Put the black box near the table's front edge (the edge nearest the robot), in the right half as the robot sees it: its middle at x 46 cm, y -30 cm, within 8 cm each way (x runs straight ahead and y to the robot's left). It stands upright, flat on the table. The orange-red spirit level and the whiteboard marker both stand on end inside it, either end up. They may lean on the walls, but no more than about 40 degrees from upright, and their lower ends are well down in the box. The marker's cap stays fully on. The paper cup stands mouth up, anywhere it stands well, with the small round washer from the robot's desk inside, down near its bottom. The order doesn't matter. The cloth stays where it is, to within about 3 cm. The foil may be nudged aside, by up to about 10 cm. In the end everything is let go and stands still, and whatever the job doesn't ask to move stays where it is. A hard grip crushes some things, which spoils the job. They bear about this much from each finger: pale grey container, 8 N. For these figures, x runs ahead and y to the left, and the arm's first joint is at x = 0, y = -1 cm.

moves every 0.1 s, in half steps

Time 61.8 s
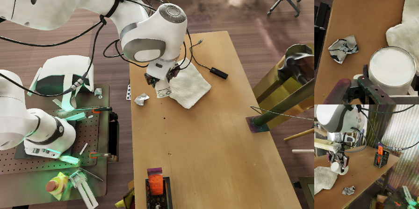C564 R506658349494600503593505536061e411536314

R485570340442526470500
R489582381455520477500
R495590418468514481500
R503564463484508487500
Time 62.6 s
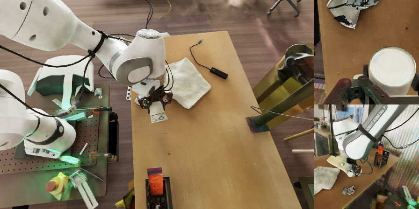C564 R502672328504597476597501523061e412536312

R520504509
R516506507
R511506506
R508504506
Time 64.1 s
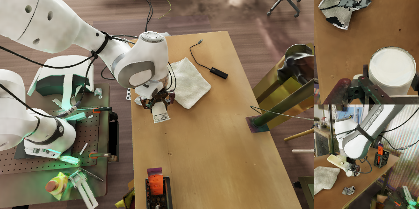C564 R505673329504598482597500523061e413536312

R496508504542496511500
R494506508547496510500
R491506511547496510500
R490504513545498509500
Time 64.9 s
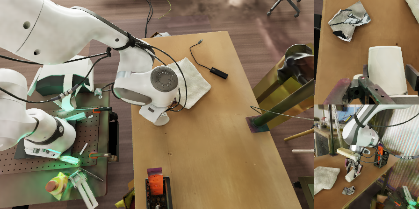C564 R504674332494597525597500523060e416537310

R494498523544496510500
R497498523544498510500
R498498524544498510500
R498498524544498510500
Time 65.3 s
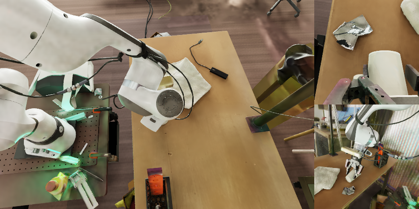C564 R502675334489590543597501523060e419538308

R501498521538498507500
R504496518534498506500
R504496516523498503500
R506494514516498501500
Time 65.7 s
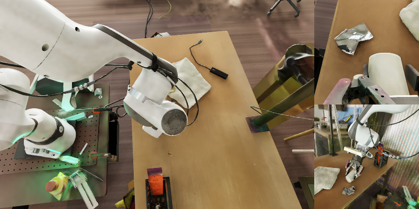C564 R502675335485583554597502524060e423540307

R506492511511500500500
R503490511510500499500
R503490511510500499500
R501492510507500499500
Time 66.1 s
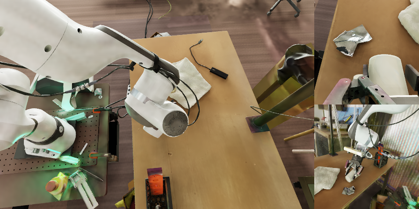C564 R502675336485582555597501524060e424540307

R503494506507500499500
R501496501
hold
hold
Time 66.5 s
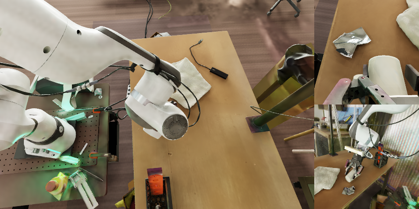C564 R503674337486580558597500524060e424540307

hold
R499502504
hold
hold
hold
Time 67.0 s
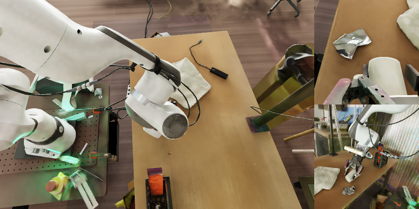C564 R502674337485580558597500525060e424540307

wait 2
R503498494
R503496492
R501492487
R501490484
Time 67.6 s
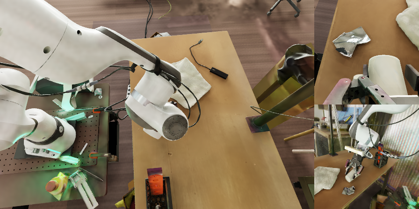C564 R503674336486580558597500524060e424540307

R499488484
R497486483
R496484482
R496484482
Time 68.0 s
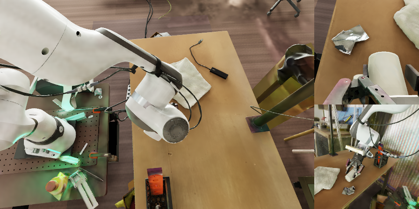C564 R504673335487580558597500523060e424540307

R493484479
R492482477
R492482477
R490482476
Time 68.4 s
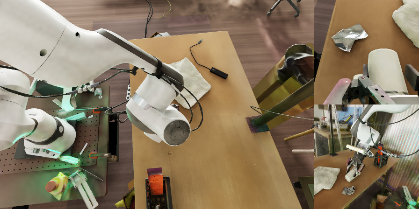C564 R504673333487580558598500522060e424540307

R490484473
R489490474
R487494479
R489500483
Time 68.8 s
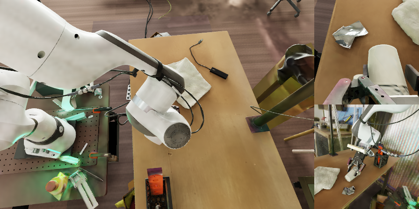C564 R505672331487580559598500522060e424540306

R489504486
R489508486
R489512486
R490514484
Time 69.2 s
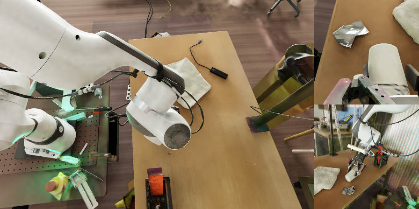C564 R504673331487580558597500523060e425540306

R490516484
R493516484
R494516486
R496520484
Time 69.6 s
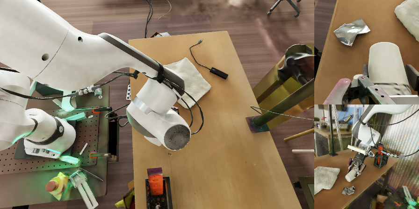C564 R504674331486580558597500523061e425541306

R496522484
R497526483
R497530483
R500500500500500500500
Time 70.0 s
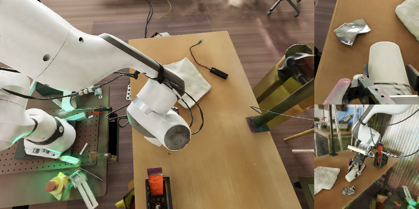C564 R504674331486580558597500524061e425541306

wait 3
R500482500493500499500
R500466500486500497500
R499436499469500494500
R497410494453500490500
R494410497436502484500
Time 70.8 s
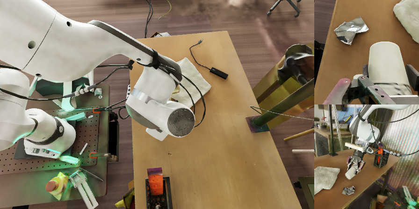C564 R506668330486587547597502525061e420539307

R489418500428502478500
R480438500422502476500
R479452498419502476500
R482472493420502473500
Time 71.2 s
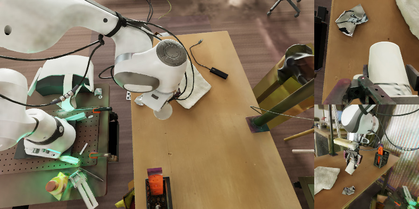C564 R506659330494599509597504525061e408535309

R487488490420502473500
R492502489421502471500
R494512489422500473500
R494516489422500476500
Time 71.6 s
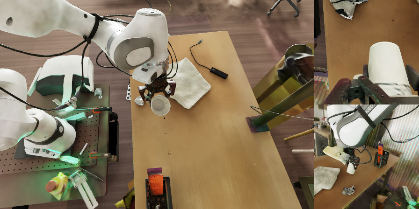C564 R504658329507595468597501524061e406535312

R499518490421500477500
R507528493425500478500
R516538499429500480500
R520556503452500486500
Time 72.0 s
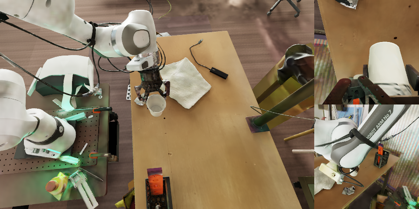C564 R502663327515576436597501523061e414537318

R521570504472498491500
R521562504486498494500
R520544500492498497500
R517524500494498497500
